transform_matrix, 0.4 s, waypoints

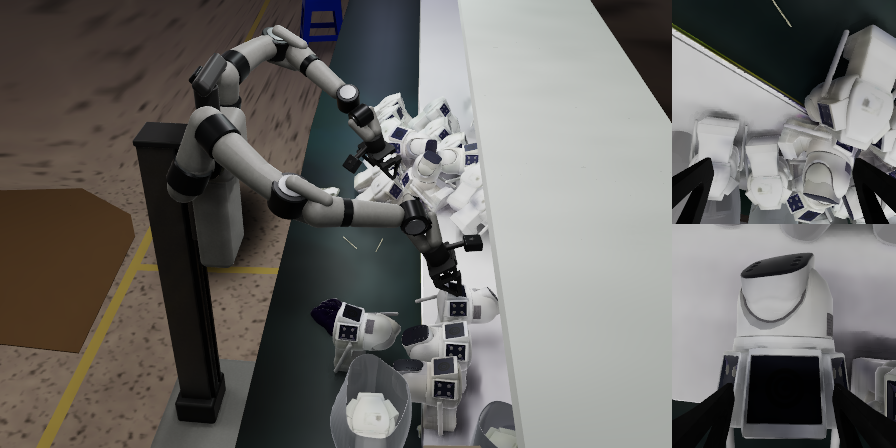R 621 -198 204, 51 5 -86, 13 -99 2, 62. L 420 233 266, 26 23 -94, -65 76 1, 89. Camera 477 -1533 1278, -9 82 -56, 99 11 0
right matrix: 0.854 0.126 0.506 0.621 0.118 -0.992 0.047 -0.198 0.507 0.020 -0.861 0.204; gripper: 0.062
left matrix: -0.718 -0.645 0.260 0.420 -0.603 0.764 0.230 0.233 -0.347 0.008 -0.938 0.266; gripper: 0.089

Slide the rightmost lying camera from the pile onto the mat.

right matrix: 0.851 0.194 0.487 0.588 0.179 -0.981 0.079 -0.202 0.493 0.020 -0.870 0.257; gripper: 0.063
left matrix: -0.697 -0.599 0.394 0.490 -0.517 0.801 0.302 0.236 -0.496 0.007 -0.868 0.233; gripper: 0.090
